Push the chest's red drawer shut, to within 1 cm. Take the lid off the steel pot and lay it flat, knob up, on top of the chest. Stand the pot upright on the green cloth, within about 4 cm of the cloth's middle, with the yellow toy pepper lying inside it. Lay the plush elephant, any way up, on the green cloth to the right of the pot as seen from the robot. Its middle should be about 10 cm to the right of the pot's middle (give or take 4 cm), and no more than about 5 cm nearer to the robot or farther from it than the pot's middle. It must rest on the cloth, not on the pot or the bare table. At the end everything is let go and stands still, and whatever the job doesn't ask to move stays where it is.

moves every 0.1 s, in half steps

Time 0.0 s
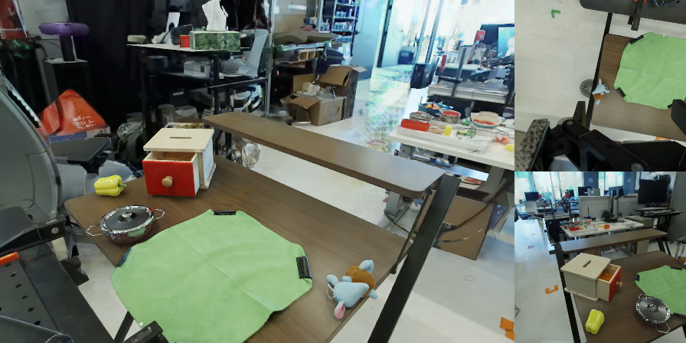C526 R484495302522597510419513558089e368406238

R492520529500496500460
R486540559501490503460
R472570600503484503460
R462594629505480504460
R455608643504478506460
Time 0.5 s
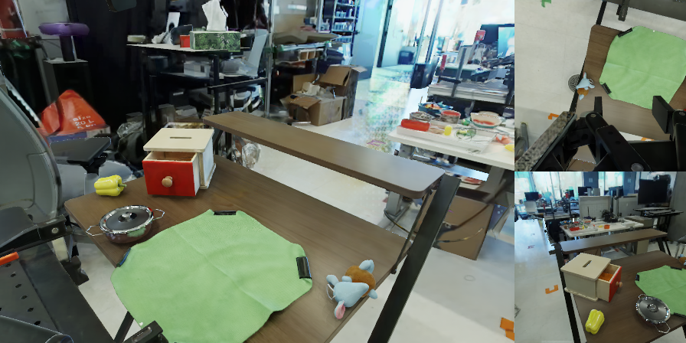C526 R480504316521597514414511550051e375404241

R452612646504478506460
R454612645504480506460
R456610646502480505464
R457610644502480505474
R460610647502480507484
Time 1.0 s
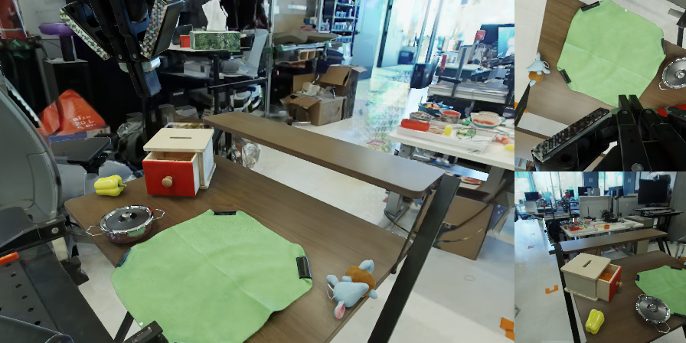C526 R468524343515597519407508536003e391400257

R463608650502478507494
R468608654502476505500
R470610655503476503500
R470614655503474503500
R470616655503474503500
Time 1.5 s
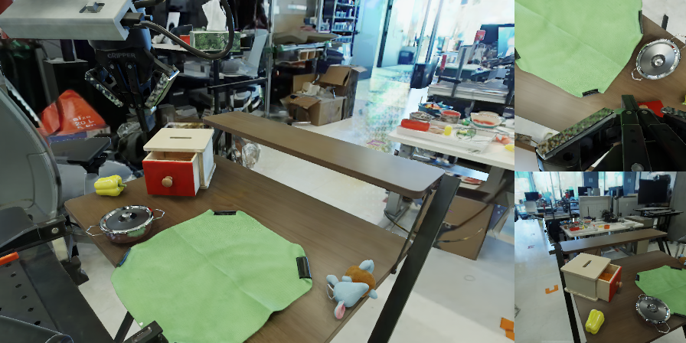C526 R459541367509597522403504523000e404403281

R469616657503474503500
R471612653503474503500
R471610651503476503500
R479590624503480503500
R483574598505484504500
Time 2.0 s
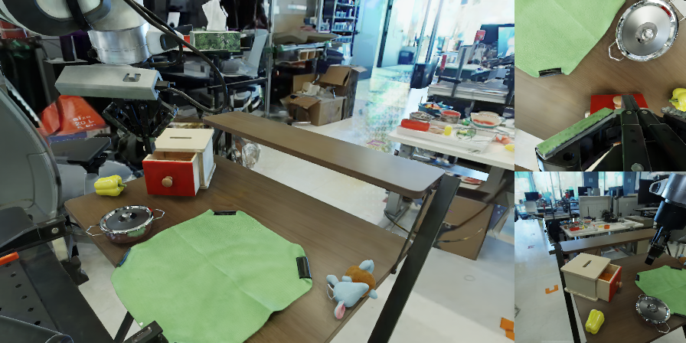C526 R450560392503597524400501508000e413416306

R496544562504490501500
R505520535504496499500
R511504518
R509496511
R506494506
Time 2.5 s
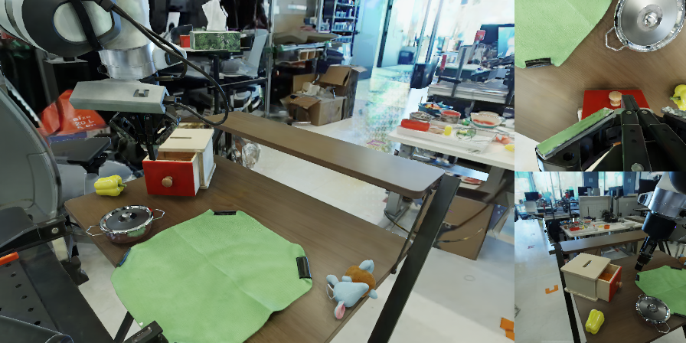C526 R449567399501597525400500504000e415422312

R506496506
R505496504
R504498501
hold
hold
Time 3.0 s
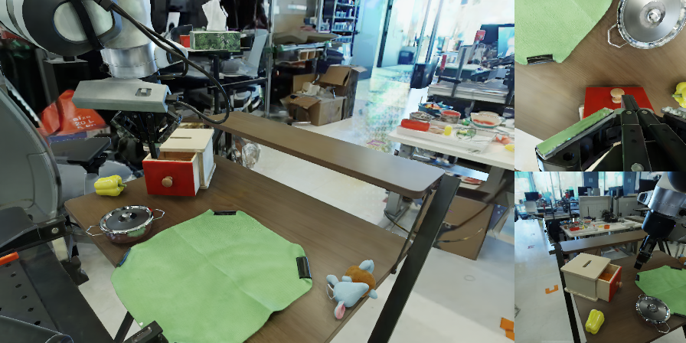C526 R450566399501597526400500504000e416422312

hold
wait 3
R500530506
R502560513
R501594515
R502620518
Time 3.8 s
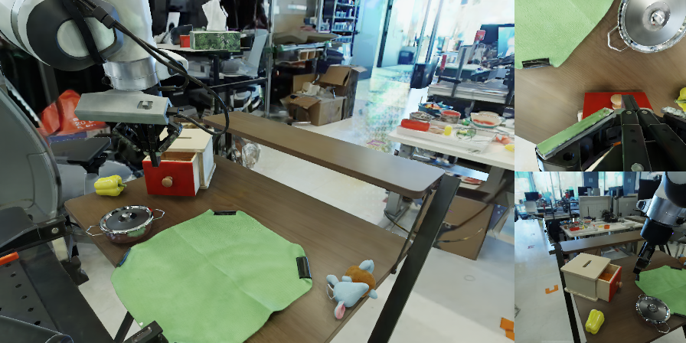C526 R449573400501597526400500504000e418426315

R505624523
R507618530
R506582544
R505550559
R505522572
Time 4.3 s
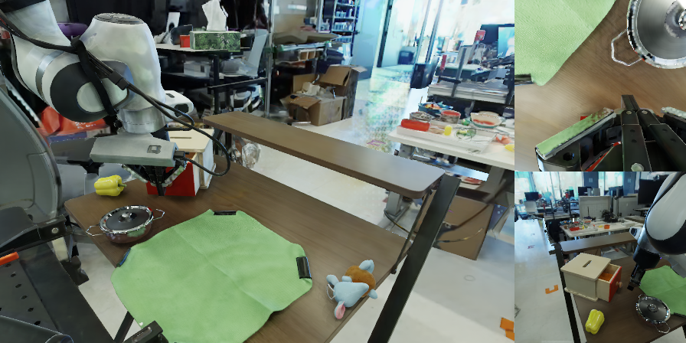C526 R450590404501596526400500504000e422440324

R504506580
R502504581
R502504579
R504506569
R503510558494502500500
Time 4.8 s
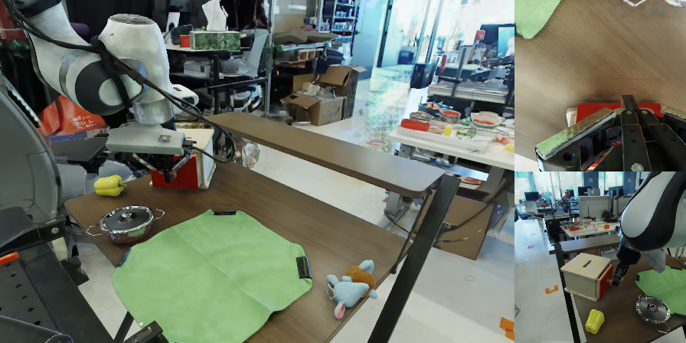C526 R450589418501596528400500503000e420445329

R505512535494502500500
R504512518494502500500
R504510506494502500500
R504508501494502500500
R502506501494502498500
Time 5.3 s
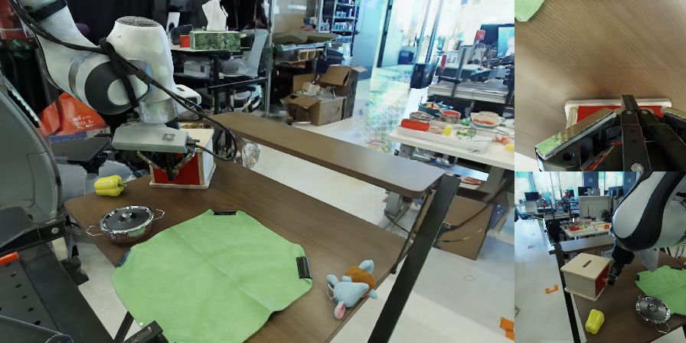C526 R450590422500596528400499503000e419448330

R500504500494502498500
hold
hold
hold
hold
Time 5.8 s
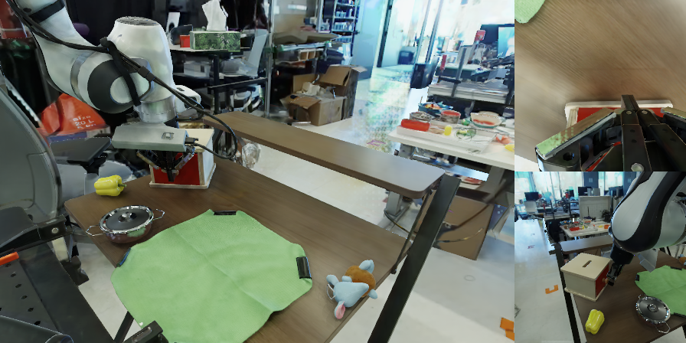C526 R450590422501597526400500504000e418448331

hold
hold
hold
R496488473499500502540
R492476449497500501540
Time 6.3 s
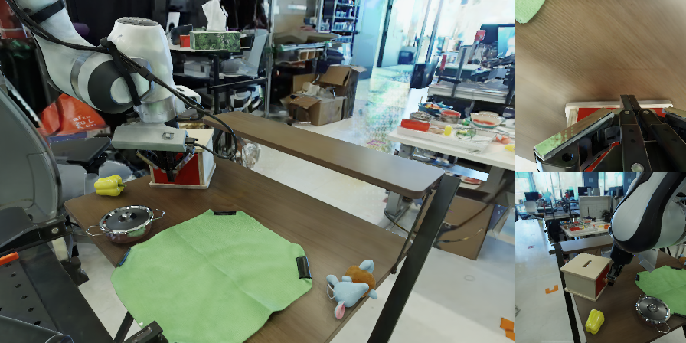C526 R450590421501597525400500504008e418447331

R479464408489500501540
R464452371480500502538
R451442348474500502528
R439436333470500502519
R436434336472500503510
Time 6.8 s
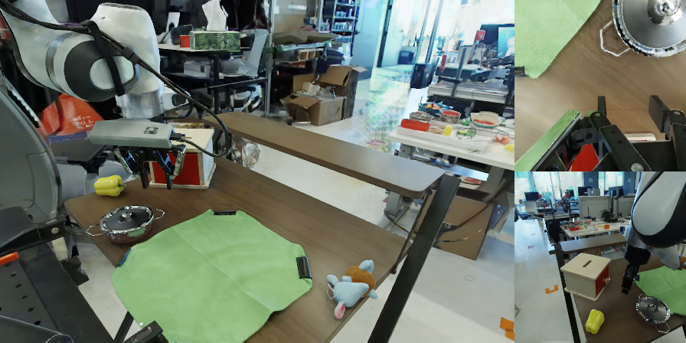C526 R447587406501599515400500504050e414439327

R436438343472500501500
R448446368478500501500
R457456392482500502500
R470466426490500503500
R481476451
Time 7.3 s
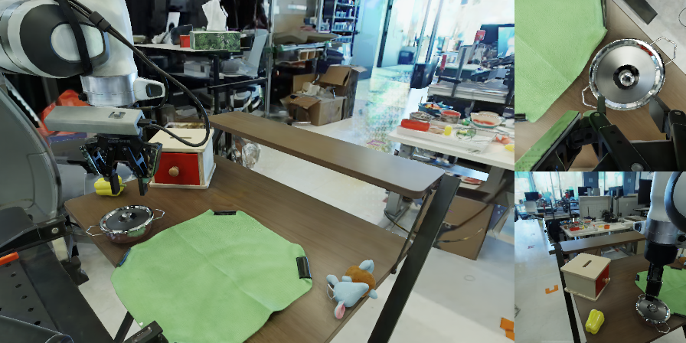C526 R439581386500600501400500504051e407427320

R488482468
R489484475
R488486479
R488486481
R489486483
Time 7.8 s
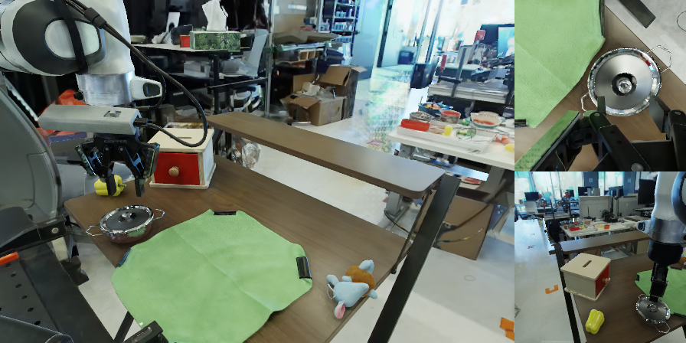C526 R439580383500600500400500504051e407425319

R491488489
R494492494
R496496499
hold
R501504504
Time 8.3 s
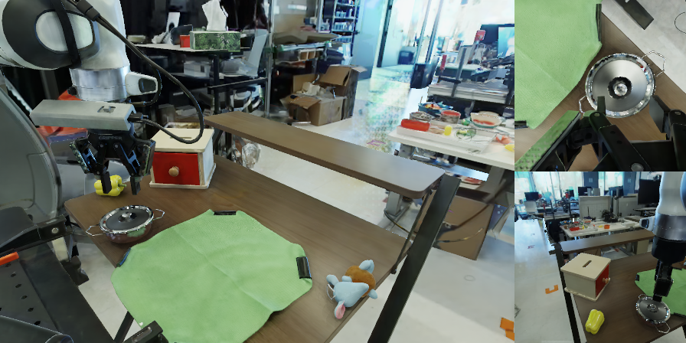C526 R438578382500600500400500504051e406423317

R501506504
R501506504
R501506504
R502504505
R503504503
R503504503
R503504503
R503504503
R503504503
R503504503
R504504506
R502502505
R503500503
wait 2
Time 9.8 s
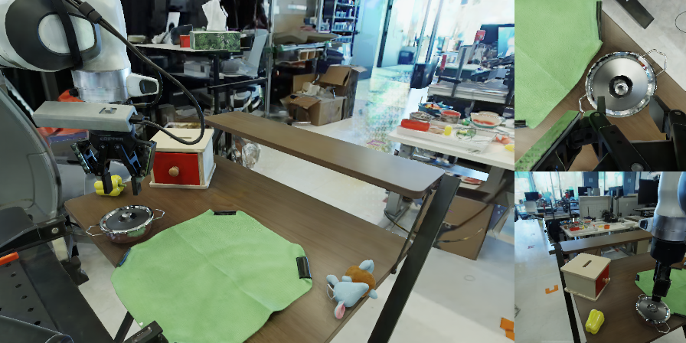C526 R438578382500600500400500504051e406424317

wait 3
R501530503
R502562507
R504582508
R506594506
R505570504
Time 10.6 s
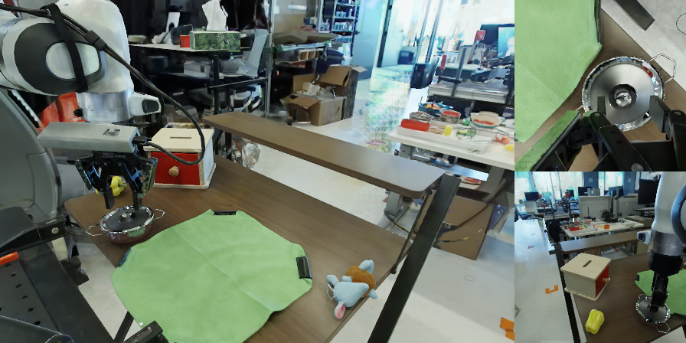C526 R437588382499600499400499504051e409429322

R503544503
R502518505
R502500507
R501500504
hold
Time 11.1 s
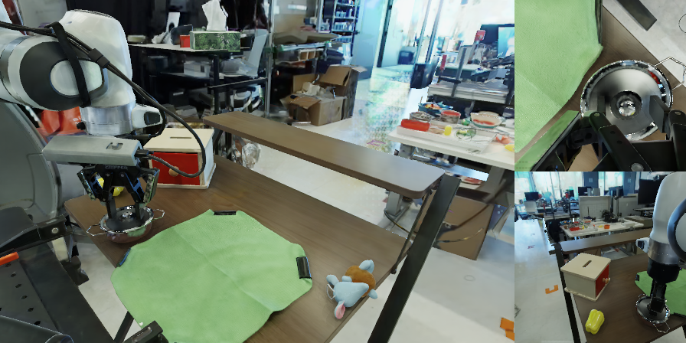C526 R438592382499600499400499504051e410433325

R501500503503500499460
R501500503503500499460
R502500501503500499460
R500502500500502500463
R499502497500502500473
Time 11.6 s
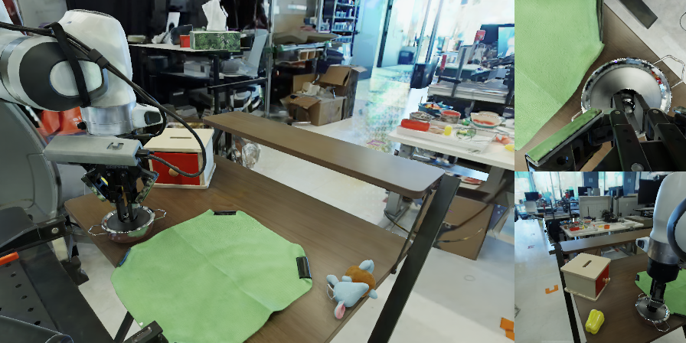C526 R438592383500600500400500504018e410433325

R499502497500500500482
R499502497500500500483
R499502497500500500483
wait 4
R496474494
R495448490
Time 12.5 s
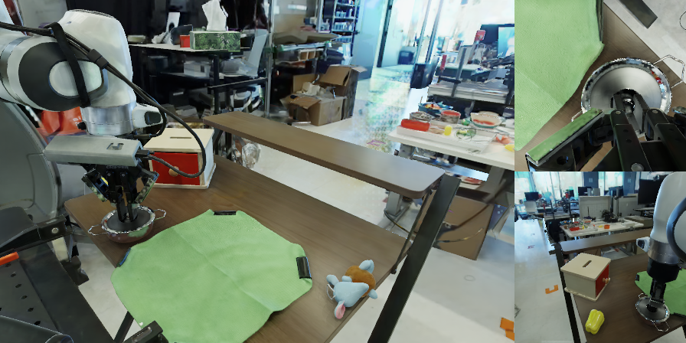C526 R438592383500600500400500504017e410432324

R496430494
R499414497
R499424496
R499442491
R498460487
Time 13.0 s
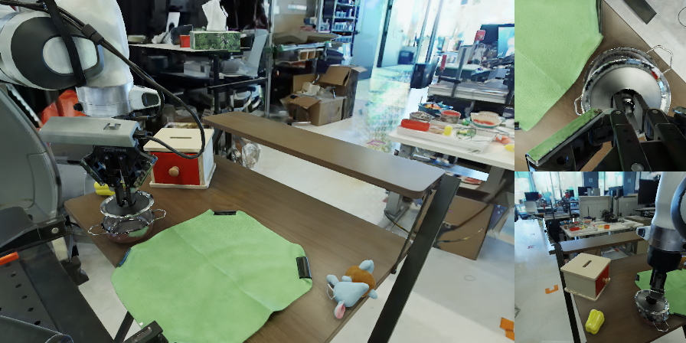C526 R438584384500600502400500504017e408428321

R499472485
R499478485
R500478487
R499478491
R500482494
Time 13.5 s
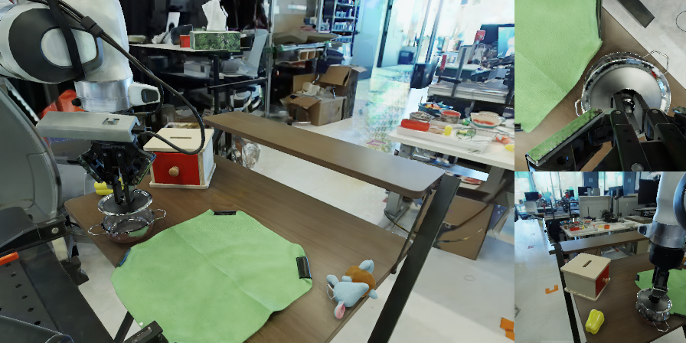C526 R438582383499600501400499504017e408426320

R499488496
R499496497
hold
R500504500
R501506503
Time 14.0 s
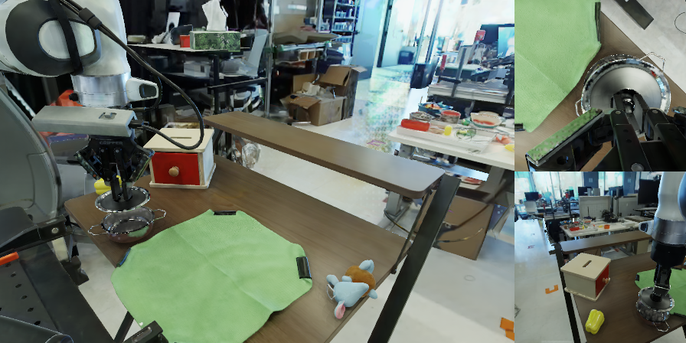C526 R437580382499600500400499504017e407425318

R503504503
R503504503
R503504503
R502504505
R502504505
R502504505
R502504505
R502504505
R502504505
R502504505
R502504505
R501502503
hold
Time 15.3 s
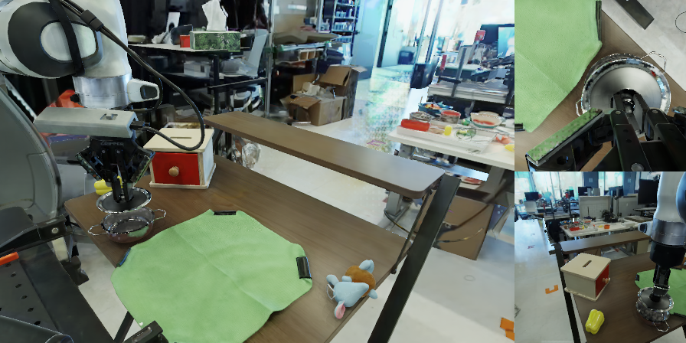C526 R438581382500600500400500504017e407425318

hold
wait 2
R501468504
R500438506
R510418552
R515408592
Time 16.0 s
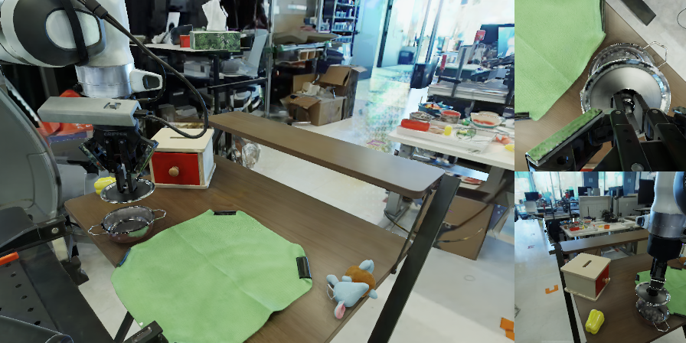C526 R439575387501600501400500504017e407424318

R520418632
R526436653
R531458661
R534476666
R537488669
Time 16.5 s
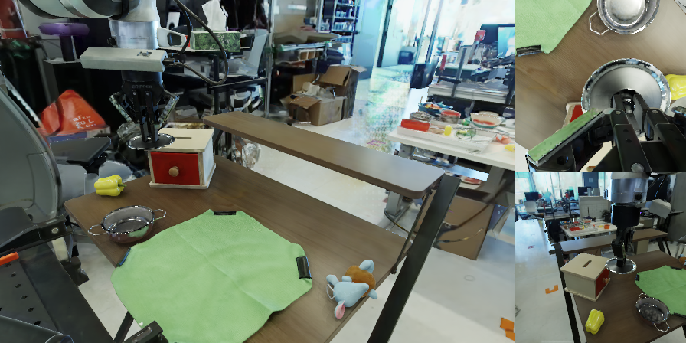C526 R444561411500600502400500504017e407427321

R536492673
R534492677
R534494670
R529500631
R526534604
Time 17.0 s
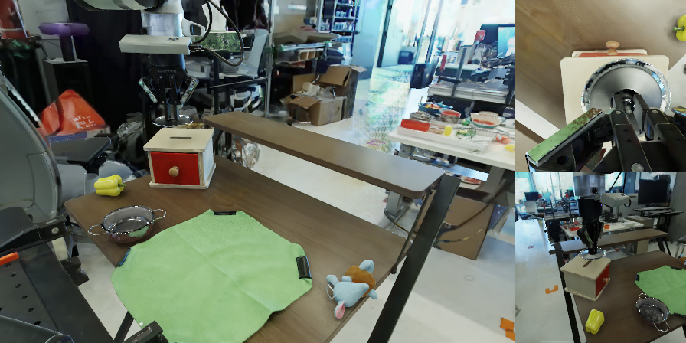C526 R450558440501600500400501504017e410450334

R519562581
R510576550
R503576528
R499554515
R496528507
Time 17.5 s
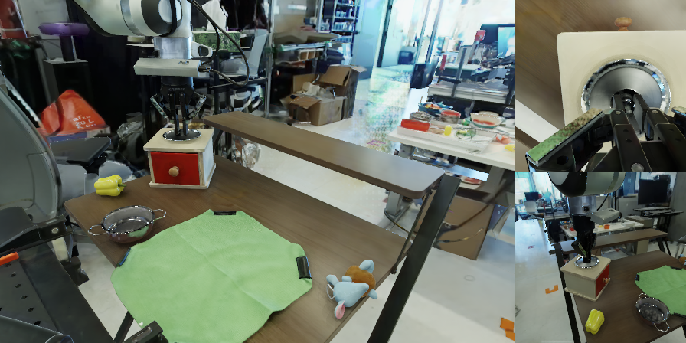C526 R452570447501600500400501504017e413467339

R493508508
R494502506
R492506504
R493508502
R493508502499500504528
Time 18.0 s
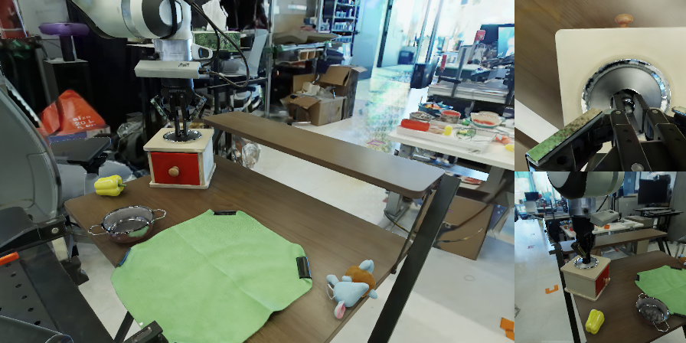C526 R452571448502600500400502504017e413469339

R493506502499500504528
R494506500499500504528
R492506499499500504519
R492504499499500504509
R494502498
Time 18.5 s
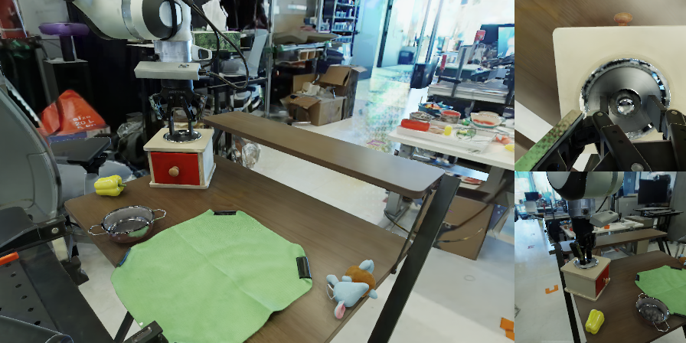C526 R452571448501600500400501504046e413469339

R496500499
hold
hold
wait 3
R501468492
R503434484
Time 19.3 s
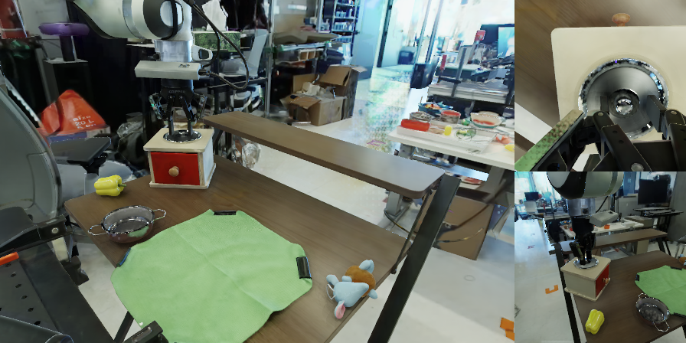C526 R452570448500600500400500504045e414468339

R534418450500508500531
R562412411499518502531
R592444375497524501529
R605478354499528502519
R605506344499530502510
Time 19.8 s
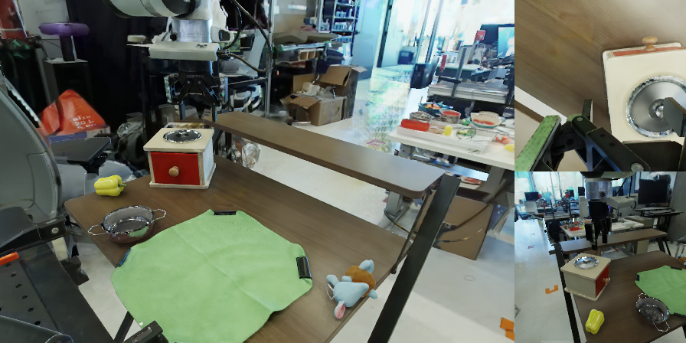C526 R468561436501600499401501515076e418455334

R598522339501532503500
R591526341501532503500
R588522344503532503500
R587516346504532501500
R588512348506530502500
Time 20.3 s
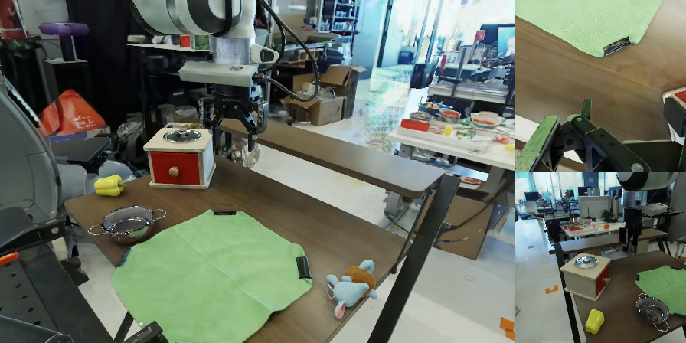C526 R490568409501600497406502534077e426447326

R589512351506530502500
R591512354506530502500
R592514354506528500500
R594514357506528500500
R593514359506528500500
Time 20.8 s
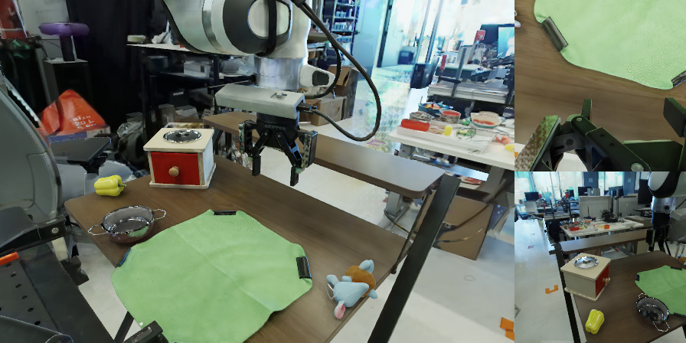C526 R509573386500600497414501550077e434444319

R594514361506528500500
R597516364506528500500
R601520366507528498500
R599524371505526498500
R599528378505524498500
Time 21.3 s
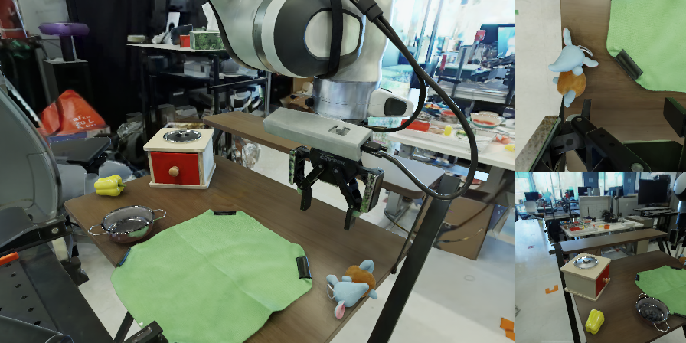C526 R530577357498600498426500568077e445445310

R582524403505520498500
R568520430506516496500
R542512464506508496500
R523506489504504495500
R512500502
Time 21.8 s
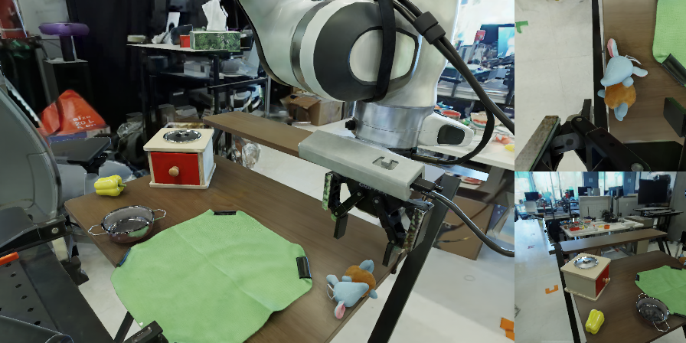C526 R539581345498600498432500574077e450449306

R509498505
R508498503
R506498500
R506500496
R504500495
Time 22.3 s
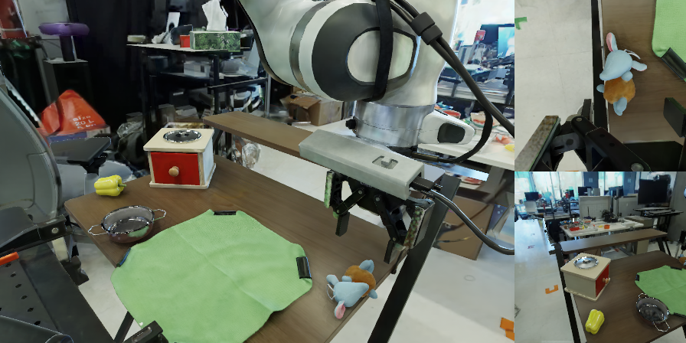C526 R541580346500600500433500574077e450449307

R500500494
R498500495
R495500496
R494500498
R494498498
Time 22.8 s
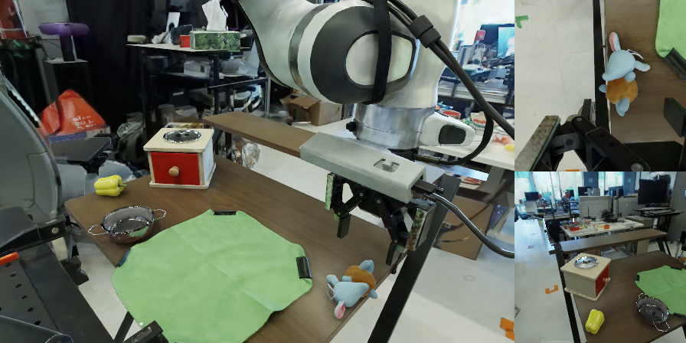C526 R541581345500600500432500574077e450449307

R496496499
R498496499
R498494499
R498494499
R498494499
R498496499
R498496499
R496498499
hold
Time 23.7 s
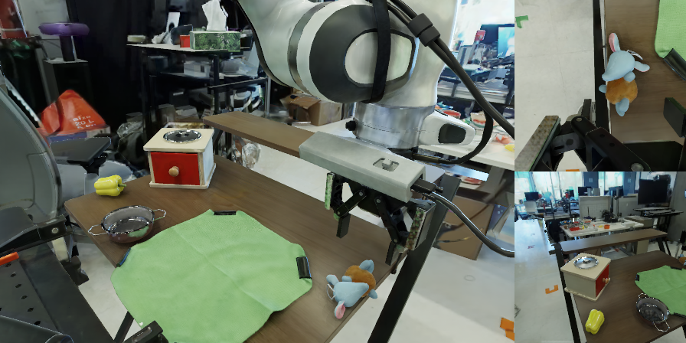C526 R541580345500600500433500574077e450449307

hold
hold
hold
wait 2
R504528508500494500500
R509554511500490500500
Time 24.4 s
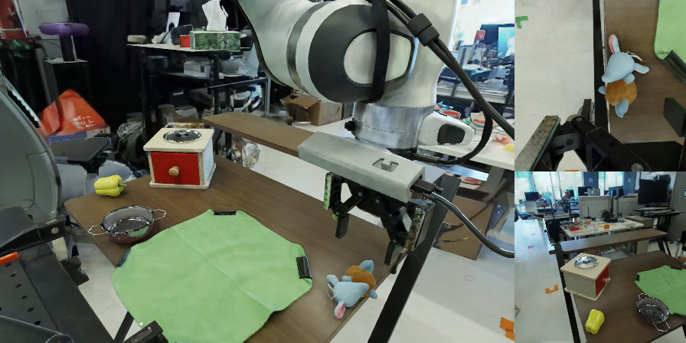C526 R540581345500600500432500573077e450449307

R511584512500492500500
R515606512
R520606509
R523598508
R523568508
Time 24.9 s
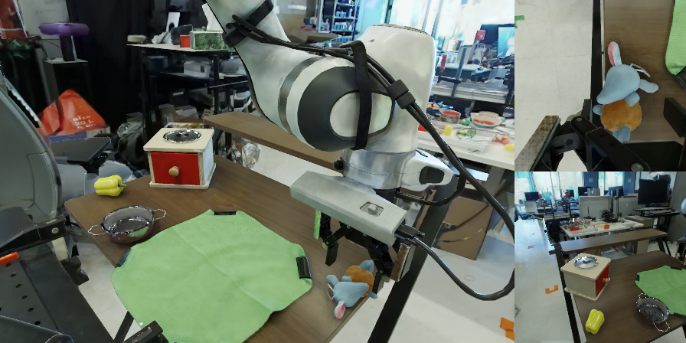C526 R538595345499600498430501571077e452457309

R520542509
R521522512
R520512511
R520510511
R516512510
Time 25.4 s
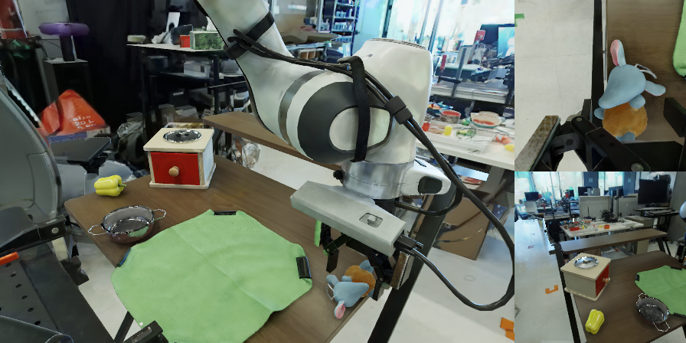C526 R539597345500600499429501571077e453460309

R514514507
R513514506
R509514503502500501460
R506510502502498501460
R503504503500498500460
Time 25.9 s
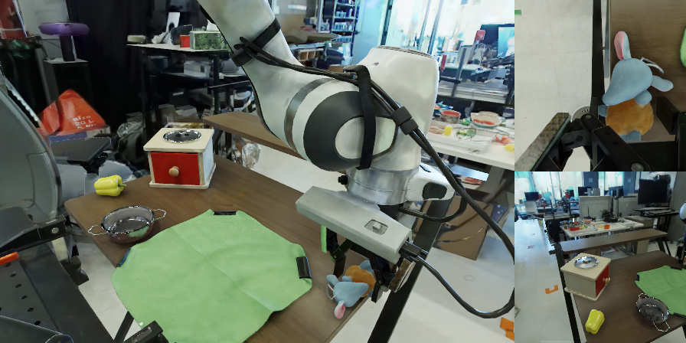C526 R541599346500600500429500571059e454462308

R499500502500500500460
R497496501500500500460
R496496501499500502460
R496496499499500502466
R494498498499500502471
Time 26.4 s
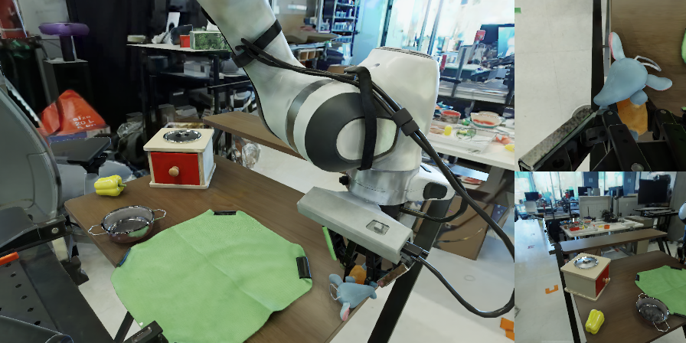C526 R541599347500600501429500571030e455463308

R494498498499500502471
R494498498499500502471
R494498498
R496498499
R496496499
R498496499
R495470496
R491442495
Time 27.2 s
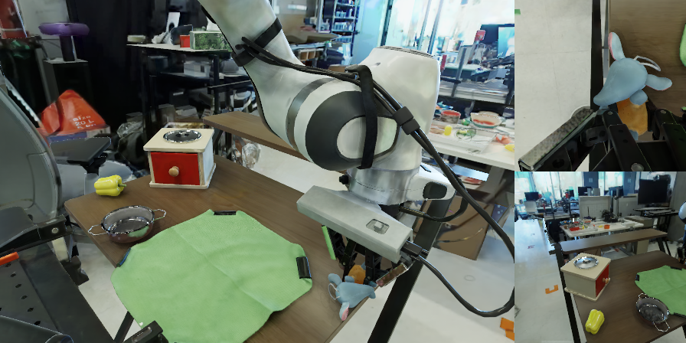C526 R541599347500600501429499571030e454462308

R495428496
R496420494
R494440492
R492464487
R491484484
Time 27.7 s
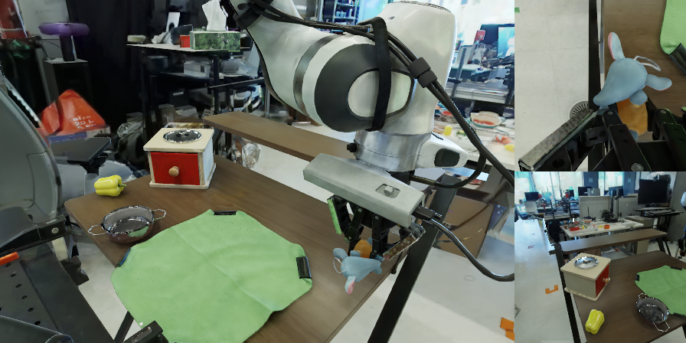C526 R542588348499600502430498571030e453456307

R491496482
R493500485494498498490
R494498485495498496490
R498496489
R500494494
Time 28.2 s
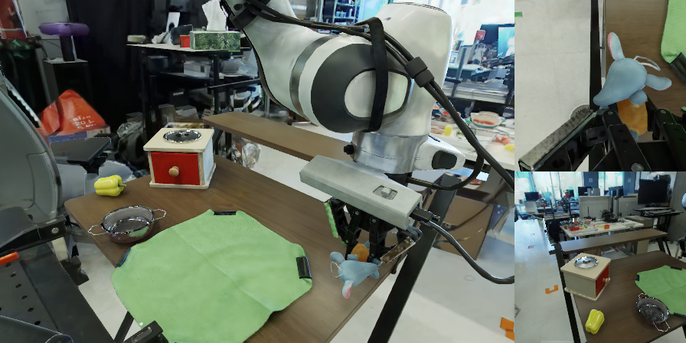C526 R540589346498600500429499570030e452455307

R503494497
R504496499
hold
hold
hold
